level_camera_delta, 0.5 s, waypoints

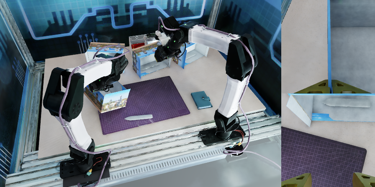R 103 666 864, -31 86 41, 84 5 54, 39. L -222 705 697, -60 72 34, 74 35 57, 2. Camera 856, 0 73 68, 100 1 0

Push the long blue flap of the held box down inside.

R577491499506517501501 L465477535491517521498
